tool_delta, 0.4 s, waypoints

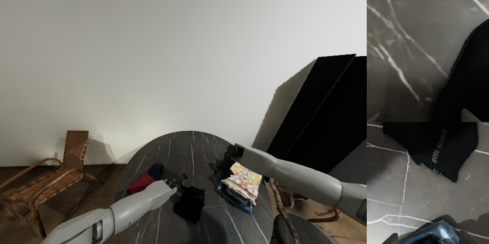R 217 609 395, -33 94 -8, -26 -1 97, 44. L -9 847 448, 33 86 39, 76 0 -65, 56. Base. Camera 870, 0 49 87, 100 0 0

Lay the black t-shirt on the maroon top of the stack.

R500501499500500500502 L499503501500498500460
